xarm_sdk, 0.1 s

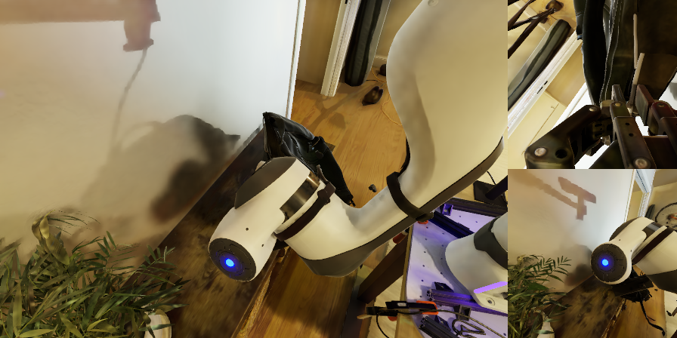R 489 49 294, 12 -85 -51, 71 43 -56, 18. Camera 369 430 782, 31 -58 -76, -88 -47 0
arm.set_servo_cartesian([488.7, 48.6, 293.6, -132.4, 40.9, 157.0])
arm.set_gripper_position(177)

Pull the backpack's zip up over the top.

arm.set_servo_cartesian([487.4, 42.0, 299.4, -120.0, 50.7, 174.0])
arm.set_gripper_position(182)
